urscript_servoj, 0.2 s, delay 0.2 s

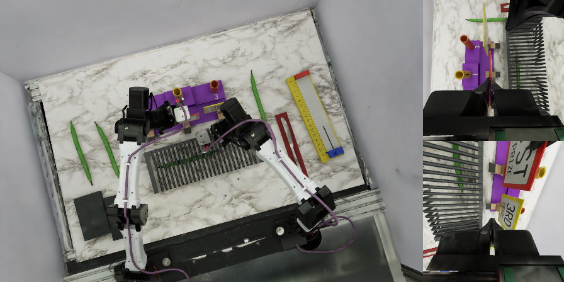R joints 23 107 95 -51 -17 -75, 410 -111 155, 28 44 -85, 92 12 36, 0. L joints -20 139 145 -71 48 59, 463 28 175, 1 -79 -62, -100 -1 -1, 3. Camera 236 -21 1342, 11 -3 -99, -27 -96 0
servoj([0.4023, 1.8633, 1.6524, -0.8906, -0.2927, -1.3145]) # right
rq_move(255) # right
servoj([-0.3450, 2.4315, 2.5303, -1.2324, 0.8414, 1.0271]) # left
rq_move(248) # left

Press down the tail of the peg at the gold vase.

servoj([0.5555, 2.0517, 1.7507, -0.7385, -0.2619, -1.1348]) # right
servoj([-0.3463, 2.4311, 2.5548, -1.2025, 0.8542, 1.0528]) # left
rq_move(254) # left
